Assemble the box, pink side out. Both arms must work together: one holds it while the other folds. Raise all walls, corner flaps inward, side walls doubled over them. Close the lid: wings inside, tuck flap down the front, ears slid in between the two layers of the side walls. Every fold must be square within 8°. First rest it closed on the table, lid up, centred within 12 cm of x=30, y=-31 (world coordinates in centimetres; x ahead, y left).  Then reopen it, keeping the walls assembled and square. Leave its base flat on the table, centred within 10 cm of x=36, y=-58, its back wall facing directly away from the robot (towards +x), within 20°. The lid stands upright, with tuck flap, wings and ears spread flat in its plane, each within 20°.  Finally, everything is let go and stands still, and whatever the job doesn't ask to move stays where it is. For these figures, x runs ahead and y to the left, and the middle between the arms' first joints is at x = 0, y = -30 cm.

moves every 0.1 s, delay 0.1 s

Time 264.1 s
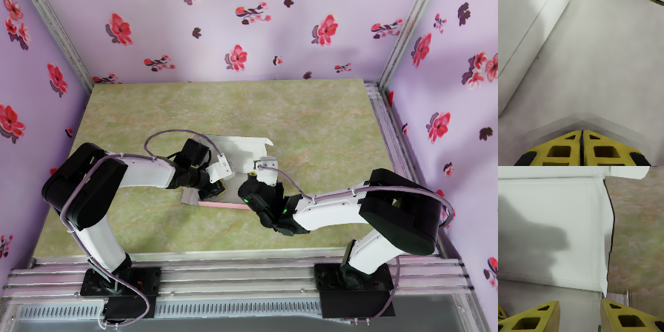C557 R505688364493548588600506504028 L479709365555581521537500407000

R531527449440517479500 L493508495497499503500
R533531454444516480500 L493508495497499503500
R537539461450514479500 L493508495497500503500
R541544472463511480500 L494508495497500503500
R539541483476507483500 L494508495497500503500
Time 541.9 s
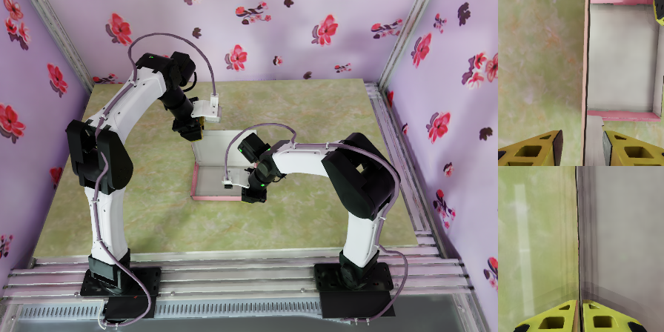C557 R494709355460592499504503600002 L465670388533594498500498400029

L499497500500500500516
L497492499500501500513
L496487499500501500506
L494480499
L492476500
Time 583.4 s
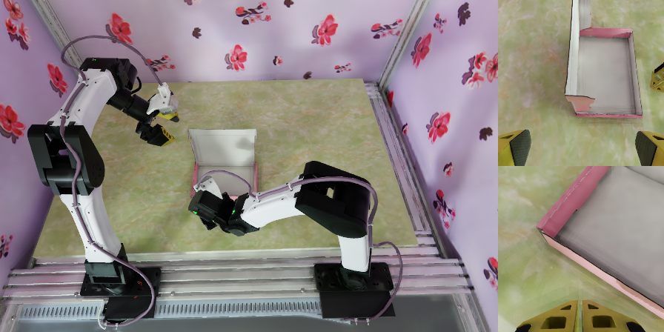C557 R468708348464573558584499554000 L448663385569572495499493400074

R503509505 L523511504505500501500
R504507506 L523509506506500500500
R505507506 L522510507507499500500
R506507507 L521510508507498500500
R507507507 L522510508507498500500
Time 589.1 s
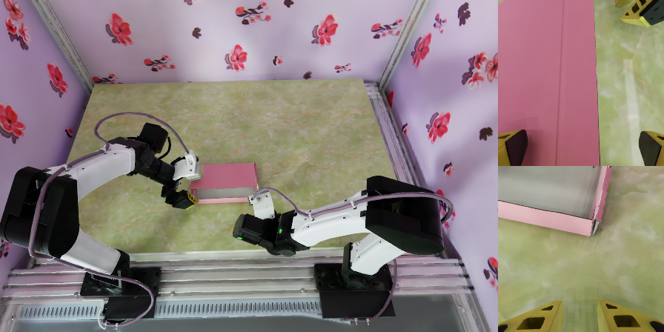C557 R505707338484574566597498526021 L462689351568573495502492400078

R499498501 L501518499504499499500
R498498501 L501516501505499500500
R497498500 L501515502505499500500
R497498500 L501511504504499499500
R497498500 L501508505504499499500
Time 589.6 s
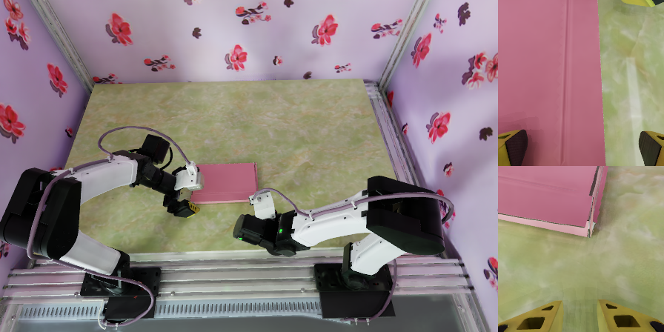C557 R506707338485574566597497525021 L462696349568573497502495400078

R497498501 L501505505503499499500
R497498500 L501504504
R498499500 L501503503
L500503502
L500503501
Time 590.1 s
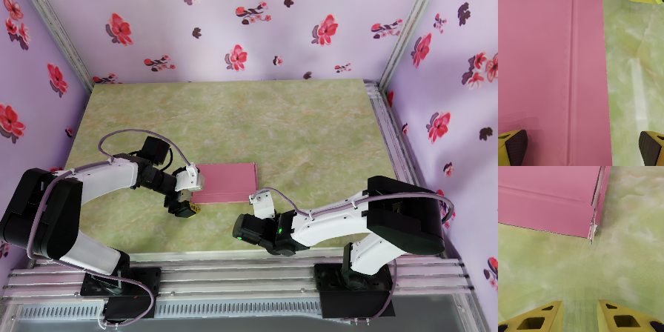C557 R505707338485573566597498525021 L463696350569572499502497400078

L500503501
L500503501
L500502501
L500502500
L500502500
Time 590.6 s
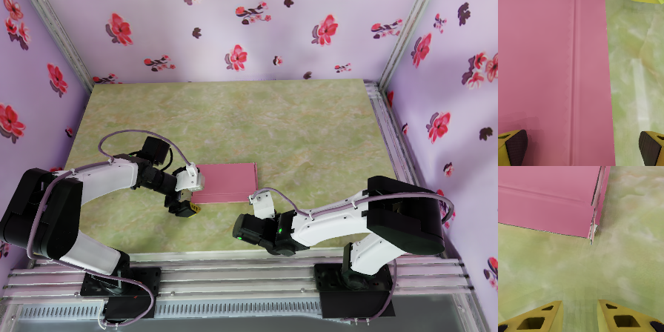C557 R505707338485573566597498525021 L463697350569572500503498400078

L500502499
L500502499
L500502499
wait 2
L500503499
L499504499
L499508498
L499510498
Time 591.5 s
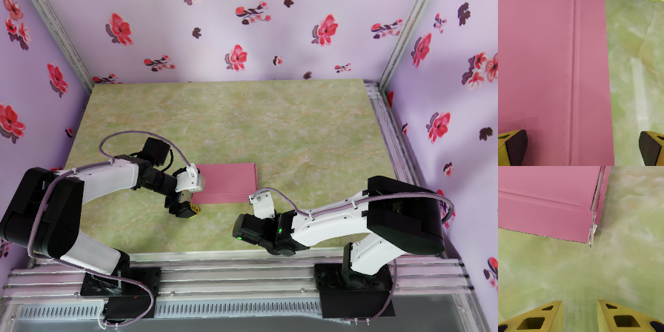C557 R505707338485573566597498525021 L463698350569573500503497400078

L500511498
L500511499
L501508501
L501506502
L500505502
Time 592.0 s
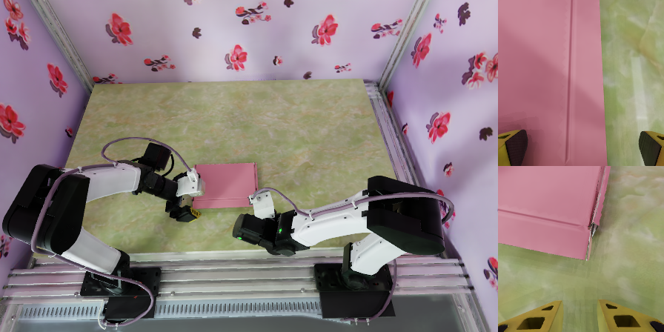C557 R505707338485573566597498525021 L462702349569572500503497400078

L499504500
L499504498
L498504497
L498504497
L498504497
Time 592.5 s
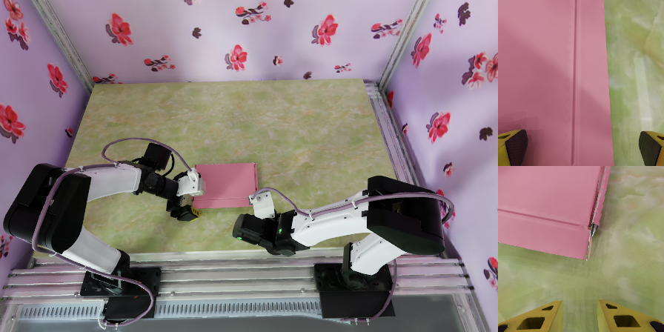C557 R505707338485573566597498525021 L463702349569572501503499400079

L498504497
L498504497
L498503497
L498503497
L498503497
L499503497
L499503498
L499503498
L498503498
L498503498
L498503498
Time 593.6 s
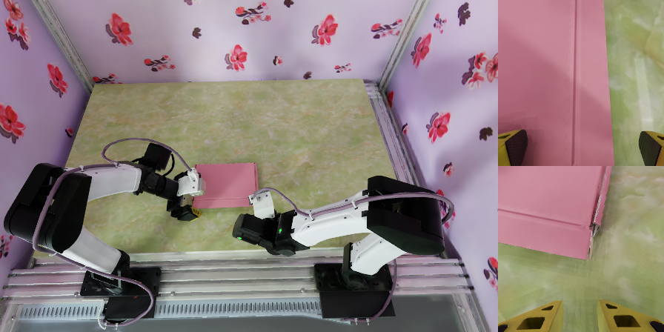C557 R505706338484573566597498525021 L463702350570572501502499400079

L498500497
L498496497
R500499500 L497488497
R500498500 L496481496
R500491499 L496475496498499502500
R500485499 L496469497
R500476499500498499500 L497469501502493500495
R500471500499497498500 L497469504505488498495
R496473507498490496496 L495474500506477498485
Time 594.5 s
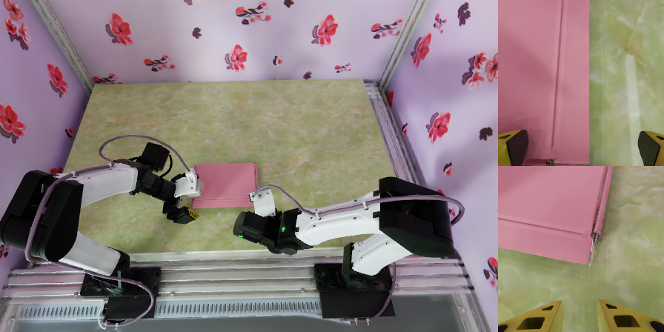C557 R504701339482572567597501525021 L461699346567574499505494400076

R494479513497484493500 L491481494504469498487
R490489523496474491490 L490483495505462499480
R484493529495465491492 L491480502507457498486
R475493532494458493493 L492480507508454497483
R464489532495454496500 L491482510507452497489
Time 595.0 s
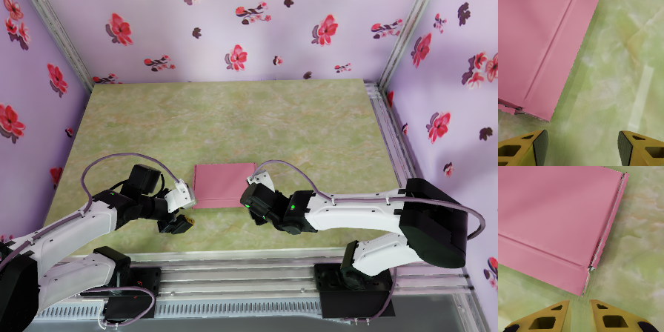C557 R504696349473578556589497546008 L456697336559577525544496411045

R456494530496453498493 L493485513506451496488
R456504527495455497500 L494486515507450496493
R459511525495459497500 L494488515507449496490
R460514525496463497500 L493487517509448495493
R466515520496469498500 L493487518510451494492
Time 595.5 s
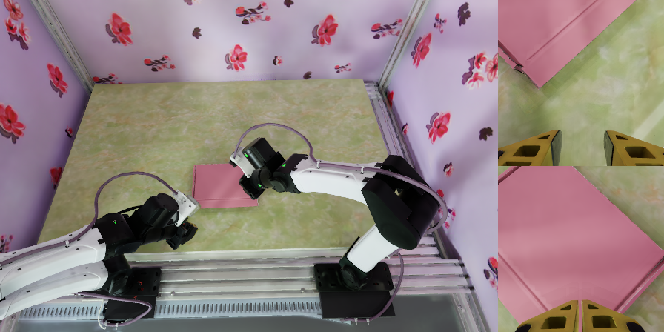C557 R493695362457582538563497577000 L457700331541579546576499435029

R473516515495473497500 L495485519511454492495
R484514505495481498500 L501482521512464489500
R492511499495487498500 L507481521512473487500
R497509494495492499500 L510484520511482486500
R498509495495495499500 L515486518511489487500
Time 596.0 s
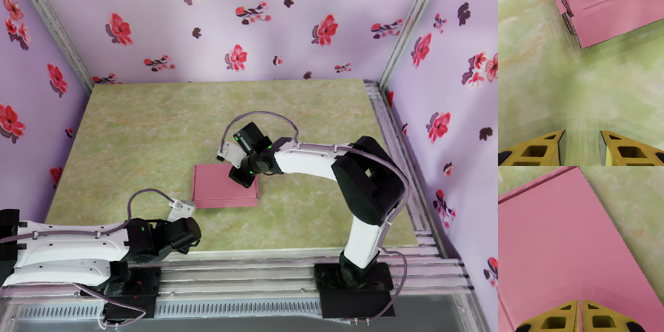C557 R486698368451583527543496590000 L451707332512580559596507471023

R497508497495496499500 L517485515510494487500
R498508498495497499500 L514486513509496489500
R498507499496497499500 L514483512508497490500
R500506498497498500500 L514482512508497491500
R500503498 L513482512508497492500
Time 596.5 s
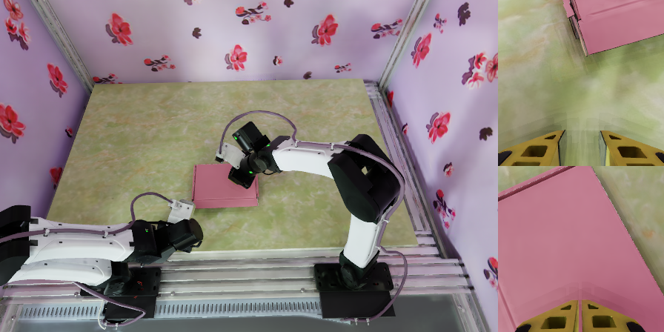C557 R485699368451584523540499591000 L452708333513578561597503475023

L512482511508497492500
L512482511508498492500
L511483509506498493500
L509486507505499494500
L507490505503499496500
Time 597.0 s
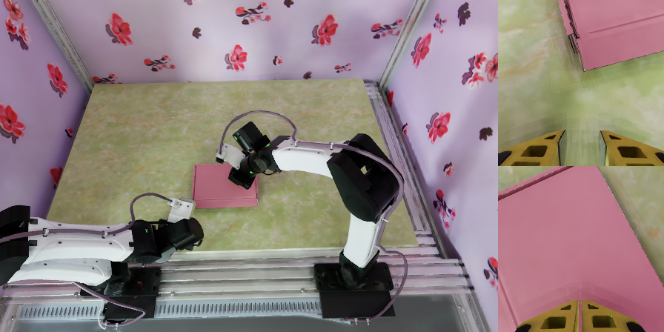C557 R485699367450584521539500592000 L454705335515574565597500477023

L506492503502500497500
L505495502
L504496501
L503498500
hold
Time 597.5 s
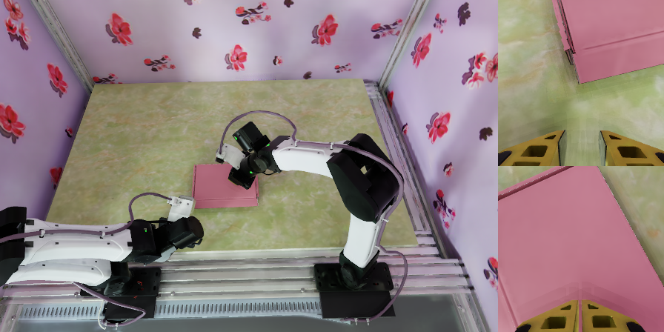C557 R485699367450584521539500592000 L455704336517572567597498477023

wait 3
R499502501 L500498501
R498504502 L500495503498500501500
R495507503 L500490507497500501516
R492508504 L499487510496501503516
R491507505 L496491512495502504515
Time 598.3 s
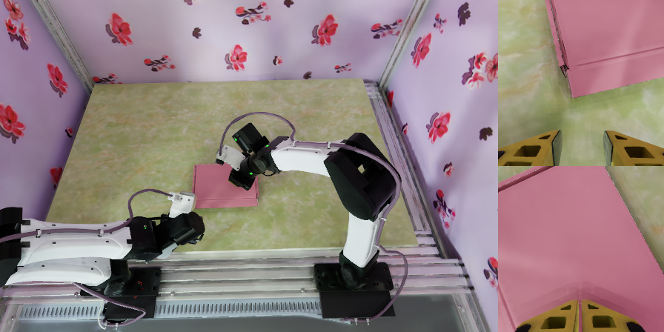C557 R485702367452585520539501592000 L457699338518571568598495479034

R489504507503501502500 L495496512494503505507
R489501508504501503500 L494503513493504505500
R490500507504501503500 L496507515494505505500
R492502506503501502500 L499510512494506504500
R494504505503501502500 L504510509495506503500
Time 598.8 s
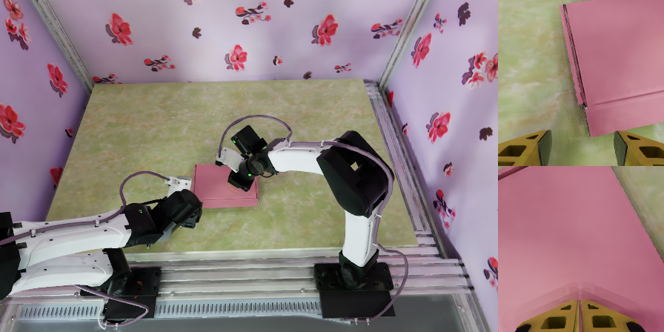C557 R484705368451585520540501592000 L454696347513573567598499482044

R495505503 L508507504496506500500
R496505502 L509506502497506499500
R497506500 L507509500497505498500
R498506500 L505512500497504499500
R498506499 L504516499497503499500
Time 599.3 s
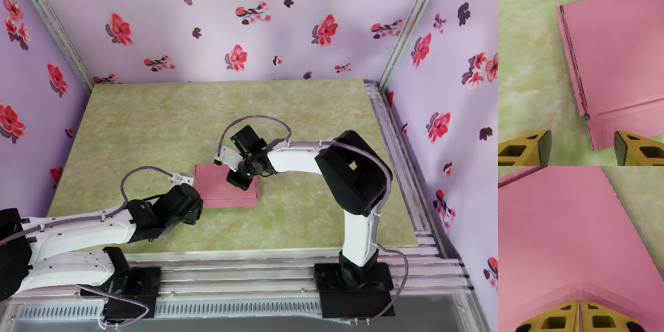C557 R483705369450584521540500592000 L455697349515573566598499479044

R499506499 L502519497497503500500
R499506498 L500521497496502500500
R500506498 L498522495496502501500
R501506497 L497521495496502501500
R502506497 L496521495496503501500
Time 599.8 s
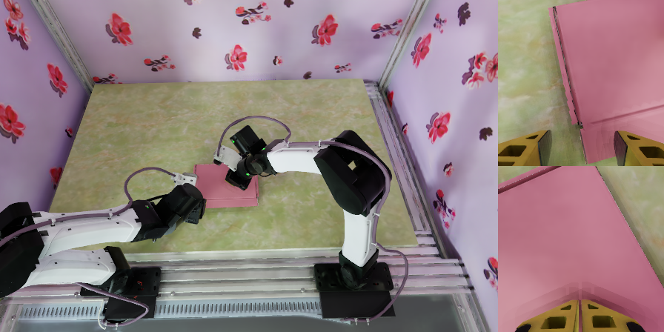C557 R482705370449583523540500592000 L457699350516573567598498479044

R503505497 L496519495496503501500
R504505497498501497500 L496518495495503501500
R504505497498500497500 L497517494495503501500
R504505497498500497500 L496516493495502501500
R503505496498500498500 L496516492495502502500
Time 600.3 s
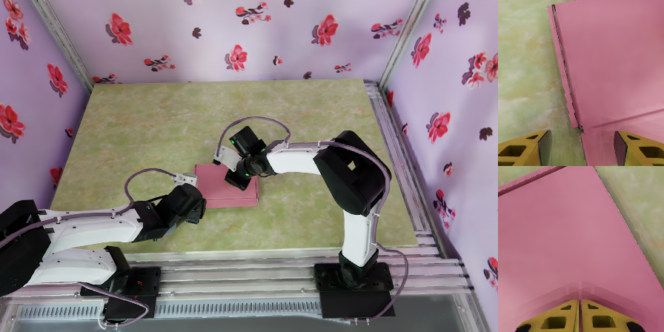C557 R482705370449583523540499592000 L457700351516572567598498479044

R503505496498500498500 L496516492495502502500
R503505496 L496516492495502502500
R503505496 L496513493496502501500
R503505496 L497508496497502500500
R503505496 L499503499
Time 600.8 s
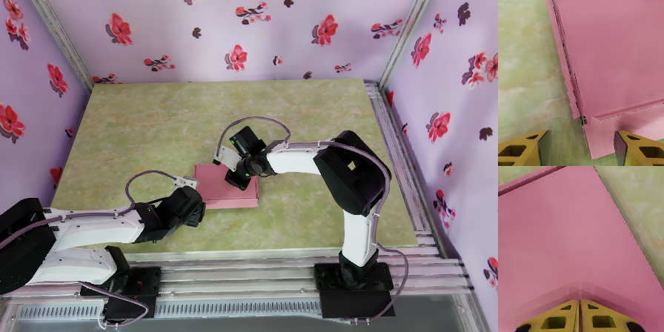C557 R482705370449583523540499592000 L455704349516575564597499478044

R502504497
R502504498
R502504498
R502504498
R502504498
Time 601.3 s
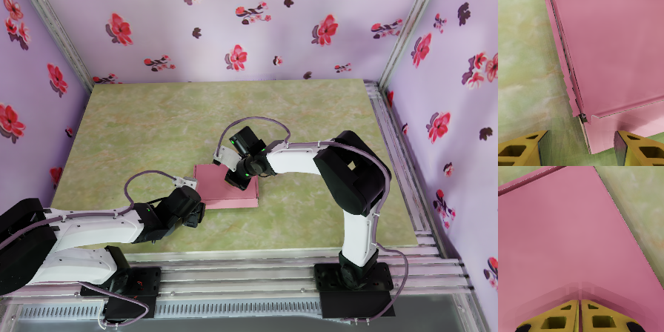C557 R482705370449583523540499592000 L456704349517575563597498476044

R502503498
R502503498
R502504498
R502503498
R502503498
R502503498 L500498498
R502504498 L500497496
R502504498 L502494490
R502503498 L501493485
R502503498 L509494477500498502493
R502504498 L513495475500497503493
R502503498 L526495478500496503486
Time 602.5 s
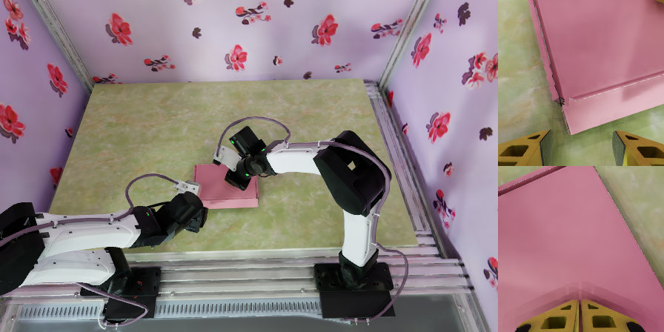C557 R482705370449583523540499592000 L460703342522575562596496471039

R502504498 L537494485502494502490
R502503498 L547494493503495501489
R502504498 L550495499504496501493
R502503498 L552495504505497500491
R502503498 L555494505505499500494
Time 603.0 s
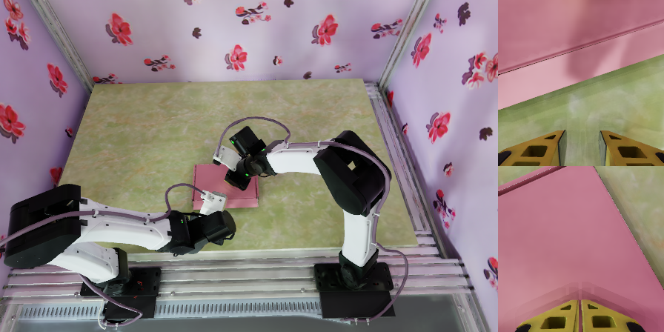C557 R482705370449583523540499592000 L478704337522577560595497469022

R502504498 L557495504505500500492
R502504498 L559494504506501499494
R502503498 L551495504505501500494
R502503498 L542497503505501500500
R502503498 L525497503505499501500
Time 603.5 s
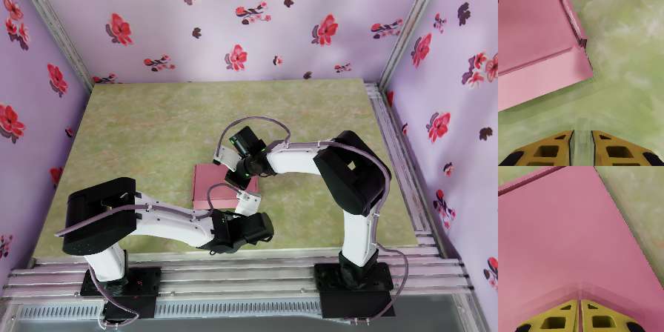C557 R482705370449583523540499592000 L501703337526575561594496465011

R502504498 L512498502504499502500
R502504498 L504498502504498502500
R502504498 L502498502504498502500
R502504498 L502498502504498502500
R502503498 L502498502504498502500
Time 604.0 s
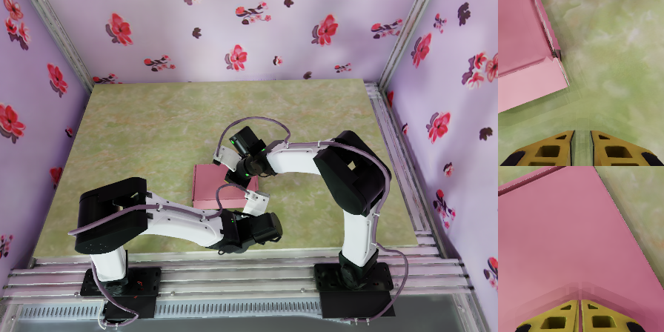C557 R482705370449583523540499592000 L505703338527574561593496464011

R502503498 L501498502503499502500
R502503498 L499499501502499502500
R502503498 L497500501
R502503498 L497501500
R502503498 L498502499
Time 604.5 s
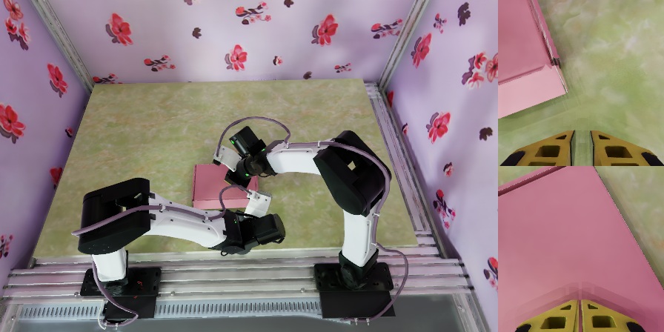C557 R482705370449583523540499592000 L506702338525572564594498465011

R502504498 L499501499
R502503498
R502503498
R502503498
R502504498
R502504498 L494500500499499500500
R502503498 L488500499
R502503498 L472499499499497500500
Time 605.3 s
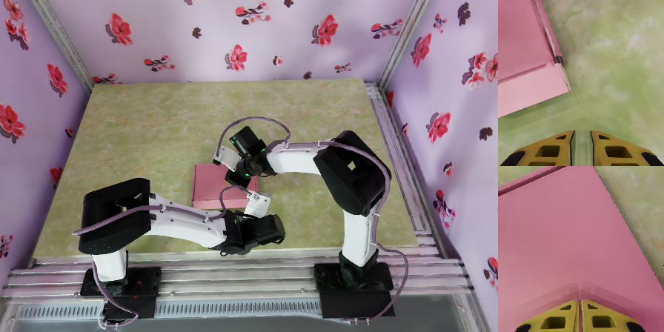C557 R482705370449583523540499592000 L505703338525573564594499466011

R502503498 L456498498500496500500
R502503498 L444494498500495499500
R502503498 L444489500501494497500
R502504498 L444489502501493497495
R502504498 L442492503501492498495
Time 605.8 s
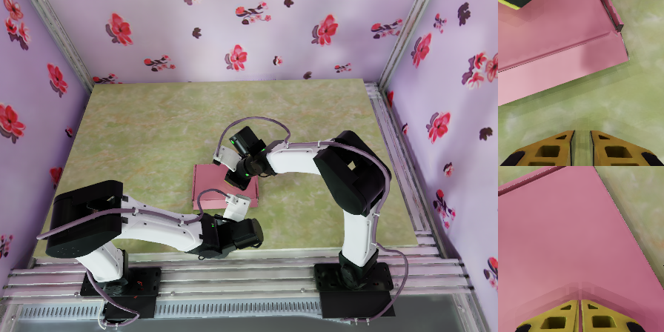C557 R482705370449583523540499592000 L487702336521573565595499470007

R502504498 L445495506501493499493
R502504498 L449497509501494500500
R502503498 L461499517500496500500
R502503498 L471501522
R502503498 L482503521
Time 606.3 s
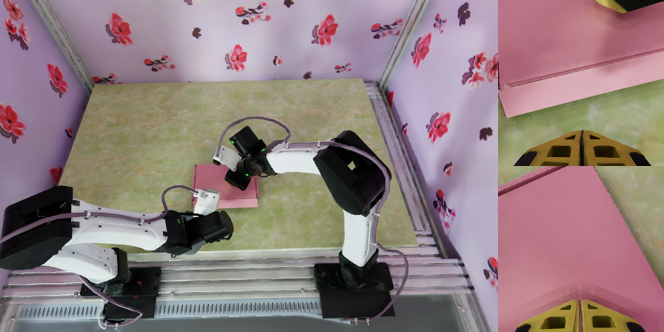C557 R482705370449583523540499592000 L471700340516572567598499479000

R502503498 L492503516499504499500
R502504498 L500502509499505497500
R502504498 L503502505499505496500
R502503498 L504505501499505496500
R502503498 L503509499499505497500
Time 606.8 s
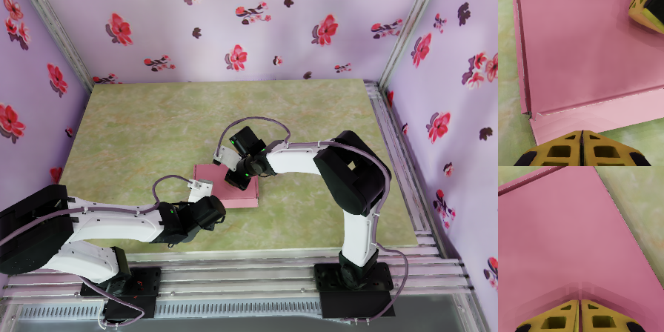C557 R482705370449583523540499592000 L466701347513572568598501480000

R502504498 L502512499499504497500
R502504498 L501515499498503497500
R502503498 L501514500498503497500
R502503498 L502512500499503497500
R502504498 L503510501499503497500
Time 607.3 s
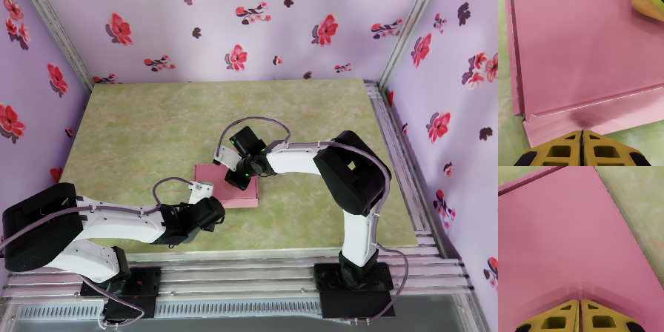C557 R482705370449583523540499592000 L466704347513572568598501479000

R502503498 L502509501499503497500
R502503498 L501508502499503497500
R502503498 L501507503498503497500
R502503498 L501506503498503497500
R502504498 L501505503498503497500
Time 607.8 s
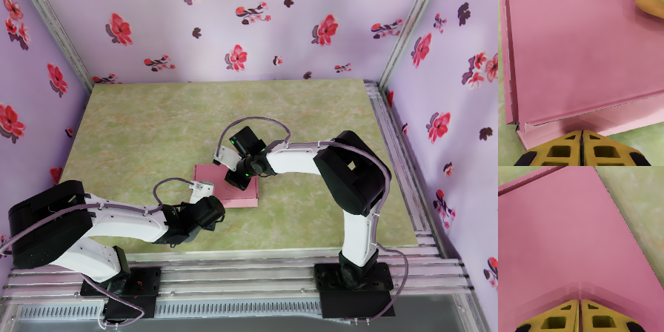C557 R482705370449583523540499592000 L466706349513572568598501480000

R502503498 L502504502499503497500
R502503498 L502504501499503497500
R502504498 L502504500499503498500
R502504498 L502504499499503498500
R502503498 L502503499499503497500
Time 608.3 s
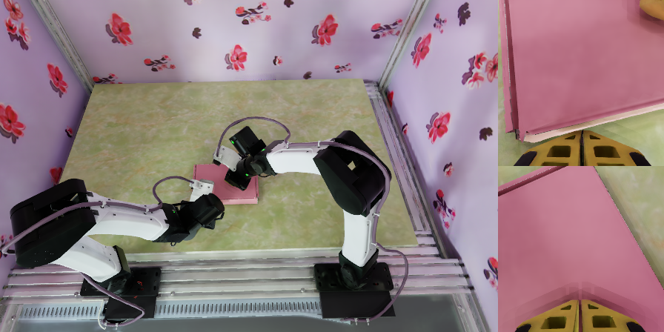C557 R482705370449583523540499592000 L466706350513572568598501479000

R502503498 L502503499499503497500
R502503498 L502502499499503497500
R502504498 L502502499499502498500
R502503498 L502501498
R502503498 L502500499
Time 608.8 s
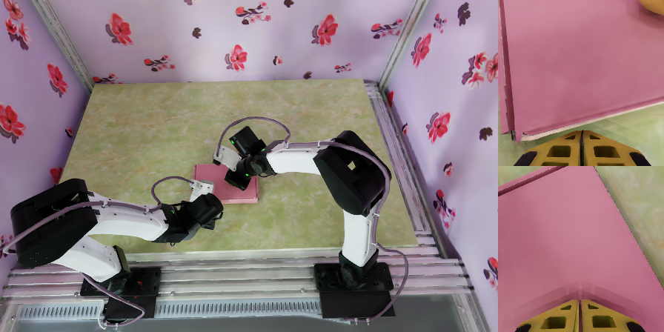C557 R482705370449583523540499592000 L467707350515573567598500478000

R502504498
R502504498
R502503498
R502503498
R502503498
R502504498
R502503498
R502503498
R502503498
R502503498
R502504498
R502504498 L499499499
R502504498 L500499497
R502503498 L499499493
R502503498 L497499489
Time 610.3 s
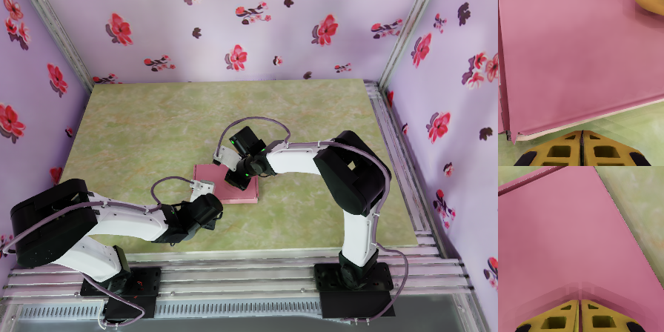C557 R482705370449583523540499592000 L467707349517573567597499477000

R502503498 L491497483
R502503498 L484496480
R502501498 L478494478500498502500
R502499498 L474494478500497503500
R502496497 L475496482500497504500
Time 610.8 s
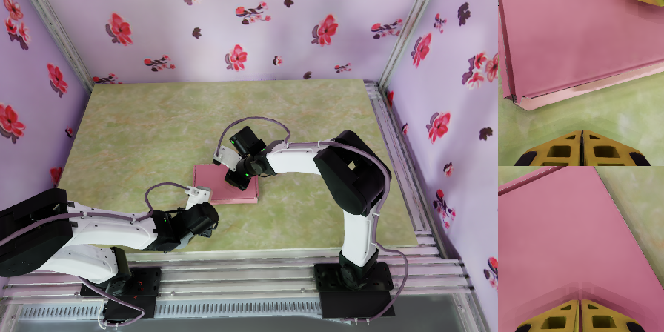C557 R482705370449583523540499592000 L466704342522572566596494474000

R502492497 L477499486500496505500
R503486495 L481502493500496506500
R504481494 L484504496500496506500
R505475492 L487503499501497505500
R505470491 L490502500501497504500
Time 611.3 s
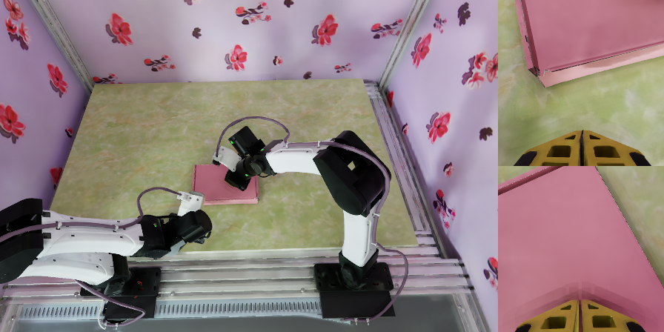C557 R482705369450584523540499592000 L462703338521573565597494475000

R504468493 L491502500502498504500
R501467497 L492501500502498504500
R499467503504500504500 L493501500501498503500
R496467506505501505500 L495501500
R495467507506501506500 L497501500
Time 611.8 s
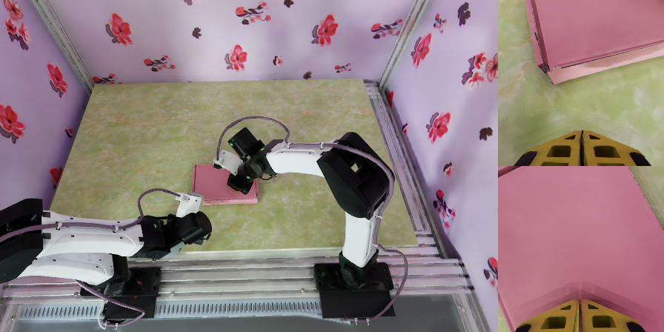C557 R485705365455587518540502592000 L460703338518573566597497477000

R495467508506500506500
R495466508506500506500
R494468509506500506500
R490469512507500508500
R489474513507500507500
